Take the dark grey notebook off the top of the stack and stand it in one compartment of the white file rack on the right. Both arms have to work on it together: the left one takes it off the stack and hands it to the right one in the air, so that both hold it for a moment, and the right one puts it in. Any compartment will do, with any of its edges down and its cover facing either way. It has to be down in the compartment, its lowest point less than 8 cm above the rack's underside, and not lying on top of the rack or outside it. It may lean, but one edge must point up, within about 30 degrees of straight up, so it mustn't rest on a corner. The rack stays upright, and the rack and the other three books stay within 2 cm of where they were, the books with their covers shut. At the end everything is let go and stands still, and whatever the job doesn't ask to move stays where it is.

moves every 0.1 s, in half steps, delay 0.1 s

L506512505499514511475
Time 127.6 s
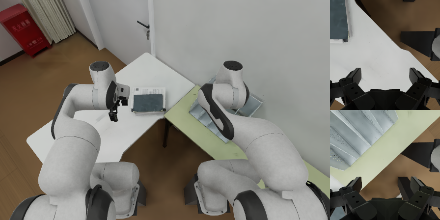C560 R569708363500600496504496400085e574621247 L445707361497600496504496400085e449621245

L512524511497526519475
L518534514497538528478
L522546518495544531487
L520552517494548533500
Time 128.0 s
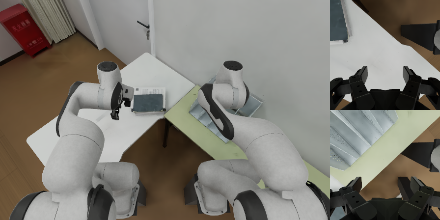C560 R569708363500600496504496400085e574621247 L447709362489599497494496400061e450620246

L519554516493550535500
L519554516493550535500
L519552516494548533500
L519550516494548533500
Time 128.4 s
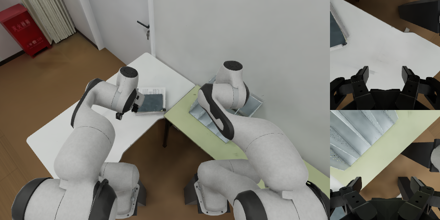C560 R569708363500600496504496400085e574621247 L450716365469595500470490405059e451618252

L518550518494548533500
L518550518492550532500
L519550516492550532500
L519552516492550532500
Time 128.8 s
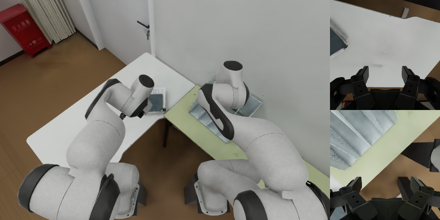C560 R569708363500600496504496400085e574621247 L453720367456589506454483413059e453616257

L519552516492548534500
L520552515492548534500
L521552515492546532500
L523552516495546531500
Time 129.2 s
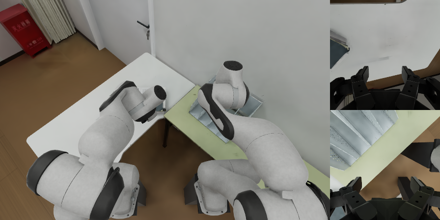C560 R569708363500600496504496400085e574621247 L456727370442580517436469429059e455615264

L520552517495544531500
L520552517495544531500
L519552516495544531500
L518554518495542531500
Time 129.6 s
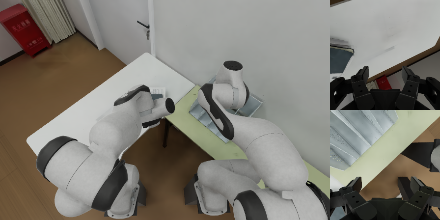C560 R569708363500600496504496400085e574621247 L460732373435570530428455447059e457614271

L519554516496542529500
L519556516496542529500
L519554516495542531500
L517554515495542531500
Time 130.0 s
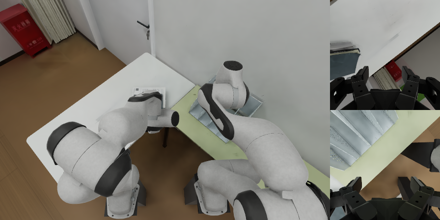C560 R569708363500600496504496400085e574621247 L463738376433560545425443465059e459613280

L517552515494540533500
L517550515496540534500
L519550516496540534500
L520550517497540532500
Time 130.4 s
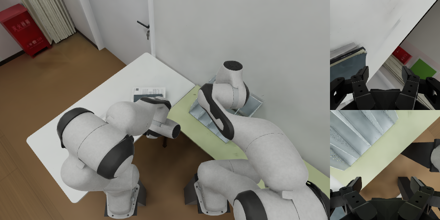C560 R569708363500600496504496400085e574621247 L466743379436549559431430483059e461614291

L524550519497542532500
L524550519497542532500
L527550518497542532500
L530552516497542532500
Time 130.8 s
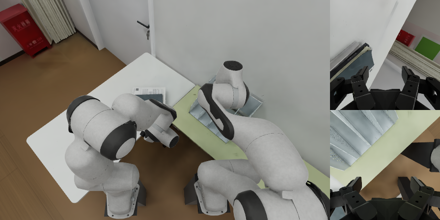C560 R569708363500600496504496400085e574621247 L468748381442542570440420497059e461616301

L530552516495544531500
L528552515494544533500
L524550515495544536500
L520550515494544538500
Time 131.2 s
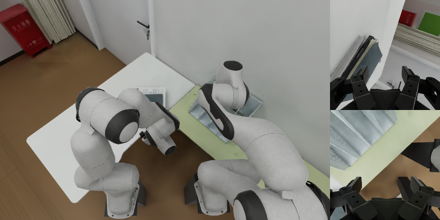C560 R569708363500600496504496400085e574621247 L474755385455534582455412512059e462621314

L520550513494544538500
L520548513495542536500
L518542509497538532500
L516536508497532528500
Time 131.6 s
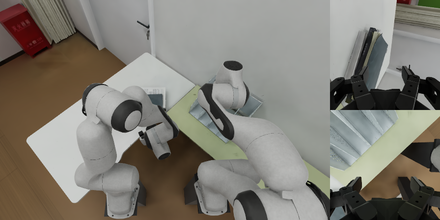C560 R569708363500600496504496400085e574621247 L477760387466530589471407521059e463626322

L510526503498522521500
L508520502500520518500
L509516505500520518500
L509518505500522518500
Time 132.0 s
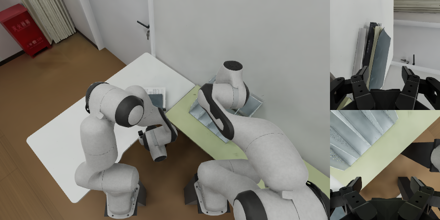C560 R569708363500600496504496400085e574621247 L479764389475529593483405525059e464629328

L507520504499522520500
L506520501500520518500
L503516499500514513500
L502510496499510511500
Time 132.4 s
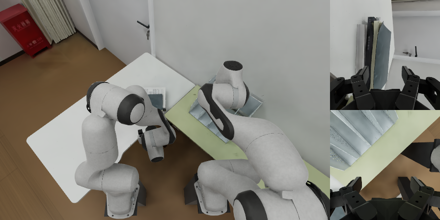C560 R569708363500600496504496400085e574621247 L480766390481528594490404526059e464631329

L500506496501506507500
L500504496501504507500
L500504496502504505500
L499504497502504505500
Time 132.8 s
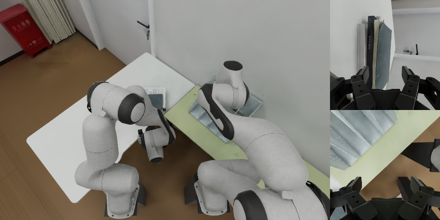C560 R569708363500600496504496400085e574621247 L480766390482528594492404527059e464631330

L497504496
L497504496
hold
hold
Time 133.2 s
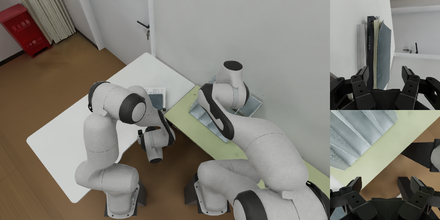C560 R569708363500600496504496400085e574621247 L480767389483527595495404527059e465632331

hold
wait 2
L499516524511500501500
L494534546523500503500
L494548555525498504500
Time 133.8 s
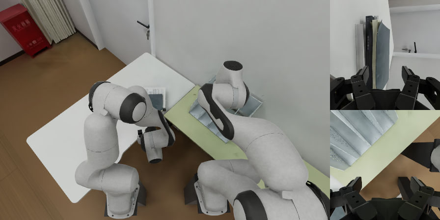C560 R569708363500600496504496400085e574621247 L480766390484524596496403523059e465634333

L494558560520496501500
L495556558513496497500
L498542557509496496500
L499526546508496493500
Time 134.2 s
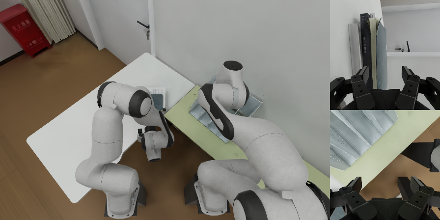C560 R569708363500600496504496400085e574621247 L478772399483513598501401513059e468644342

L500514540505496494500
L501508532504498493500
L501506530503498495500
L500506527501498494500
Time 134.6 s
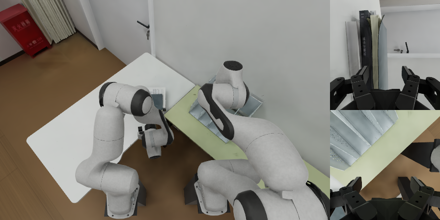C560 R569708363500600496504496400085e574621247 L478773403483511598500401511059e468647345

L500508527501498494500
L500510527498498495500
L500512527498498495500
L501512521496498494500
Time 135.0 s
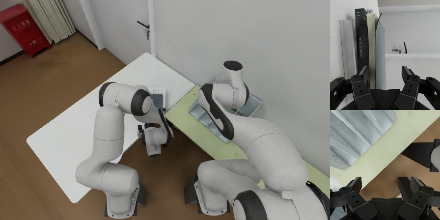C560 R569708363500600496504496400085e574621247 L477772406483509598500400509059e467648345

L502514514496498494500
L503514511494498495500
L503514508494498495500
L503514508494498495500
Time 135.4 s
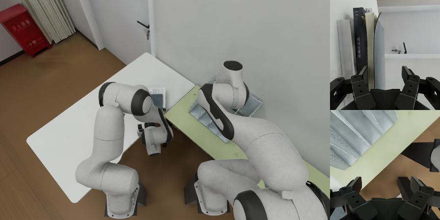C560 R569708363500600496504496400085e574621247 L477772407482509598500400509059e467648345

L503512508496498495500
L502510510
L499506506
L498506504
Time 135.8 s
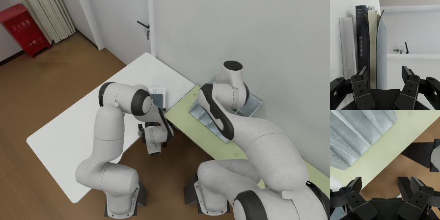C560 R569708363500600496504496400085e574621247 L478773408482510598499401510059e467648345

L498504499
L497502496
L497502496
hold
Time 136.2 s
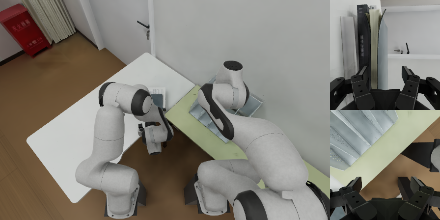C560 R569708363500600496504496400085e574621247 L478774408482511598498401511059e467648345

hold
hold
hold
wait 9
L498496499500500500460
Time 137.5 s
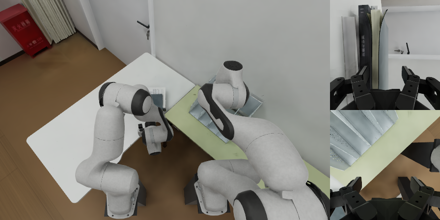C560 R569708363500600496504496400085e574621247 L477774408482511598498401511059e467648345

L498496499500500500460
L500496500500500500460
L500496500500500500460
L500496500500500500462
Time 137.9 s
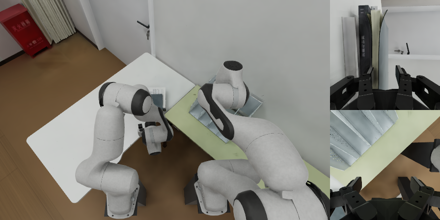C560 R569708363500600496504496400085e574621247 L477774408482511598498401511033e467648345

L500496500500500500471
L500496500500500500480
L500496500500500500490
L500496500500500500492
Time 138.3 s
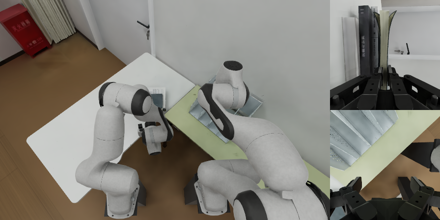C560 R569708363500600496504496400085e574621247 L477774408482511598498401511008e467648345

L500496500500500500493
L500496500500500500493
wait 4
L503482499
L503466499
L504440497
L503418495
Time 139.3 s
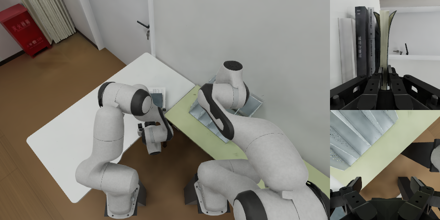C560 R569708363500600496504496400085e574621247 L477772408482510598498401510007e467646344

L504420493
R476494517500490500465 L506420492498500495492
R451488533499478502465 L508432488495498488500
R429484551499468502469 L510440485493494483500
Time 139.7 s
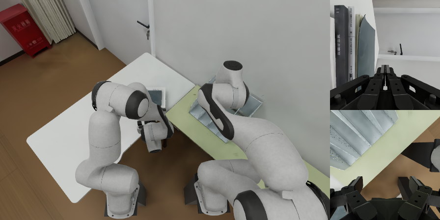C560 R568708363501600496505496400077e574621248 L477760408481509598495401509001e465637336

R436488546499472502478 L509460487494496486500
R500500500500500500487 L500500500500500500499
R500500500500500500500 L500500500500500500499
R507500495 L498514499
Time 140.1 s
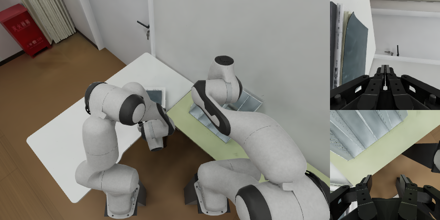C560 R563706367502600497514497401050e575619251 L478753407480510597490401509001e464630328

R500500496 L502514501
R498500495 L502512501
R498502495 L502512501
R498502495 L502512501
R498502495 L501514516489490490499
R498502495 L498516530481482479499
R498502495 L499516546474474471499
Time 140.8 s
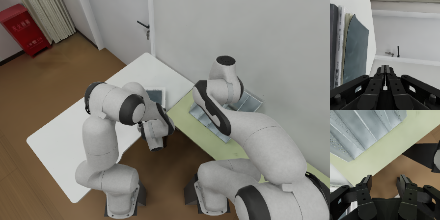C560 R563705367501600498513497401050e575619251 L477754407477514596487401511001e463629328

R498502495 L501508559471470465499
R498502495 L503504564472468463499
R497502496 L504504563470470462499
L505506561469470464499
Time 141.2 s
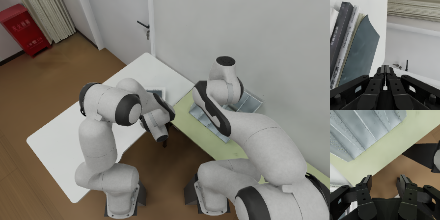C560 R563706367502600498513497401050e575619250 L476755414467529590469407519001e460627326

L506508559468472466499
L506510559467472467499
L507512560465474467499
L507512560465474467499
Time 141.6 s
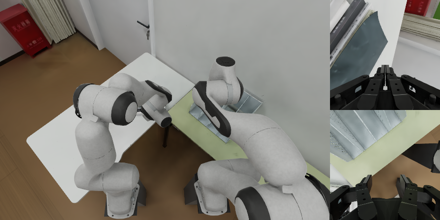C560 R563706367502600498514497401050e575619250 L475756421459548578449417525001e457626325

L508514563466474465499
L508518563466474465499
L510522564466476465499
L510528564466476465499
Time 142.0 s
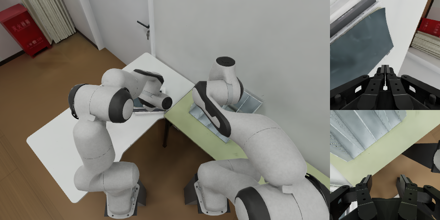C560 R563706367501600498514497401050e575619250 L474755428458568560429434525001e453627327

L511530566467476463499
L513530567467476463499
L514528568468478461499
L514528570470478462499
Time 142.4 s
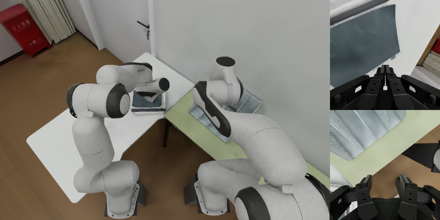C560 R563706367501600498514497401050e575619250 L473756435463583542415451521001e448631332

L514526570470478462499
L514526570470478462499
L512526569470476462499
L510526568467476463499
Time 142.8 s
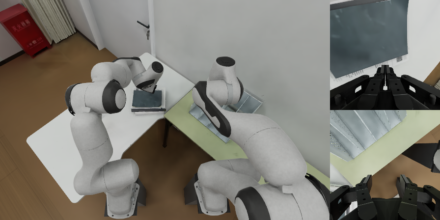C560 R563706367501600498514497401050e575619250 L474757441473592527406469514001e444635337

L510526568467476463499
L509530570467476463499
L509536570467474463499
L510556559474482468499
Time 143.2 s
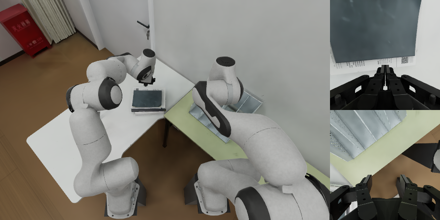C560 R563706367501600498514497401050e575619250 L474758449489599508401489500001e439645345

L511574548481488477499
L512568533488496485499
L512568520491500491499
L512560515494504495499
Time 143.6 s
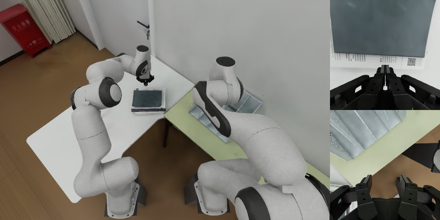C560 R563706367501600498514497401050e575619250 L474766453498600501400498493001e436654351

L511552514496504495499
L509538514497506496499
L506536514
L505534516
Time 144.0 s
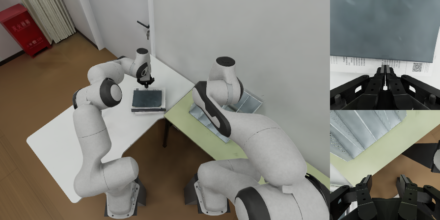C560 R563706367501600498514497401050e575619250 L474771453499600499400499493001e436658353

L505534516
L504536518
L504536518502506501499
L503538520504506502499
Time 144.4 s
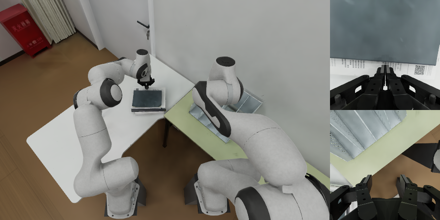C560 R563706367501600498514497401050e575619250 L475774452500600497400500492001e436659353

L503536520504506502499
L501530521504506502499
L501524521504506502499
L500520522504506502499
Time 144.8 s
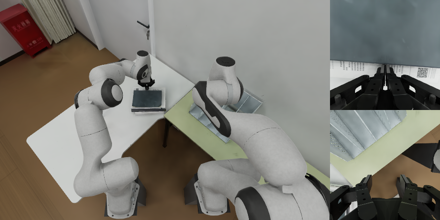C560 R563706367501600498514497401050e575619250 L475776452500600497400500492001e436660354

L500518522504506502499
L499518520504506502499
L501518516504506502499
L501514512
